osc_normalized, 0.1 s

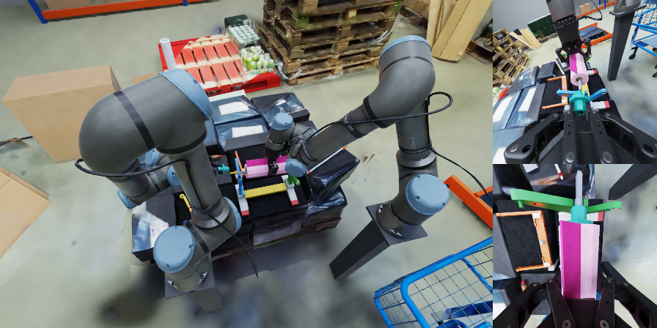R 389 3 205, 0 11 -99, -100 0 0, 69. L 387 233 274, 13 -75 -65, -97 5 -25, 25. Camera -264 245 1146, 59 -12 -79, -22 -98 -1

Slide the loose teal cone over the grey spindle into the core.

[-0.001, -0.001, -0.006, 0.000, 0.000, 0.000, -0.57, 0.000, 0.000, 0.000, 0.000, 0.000, 0.000, 1.00]
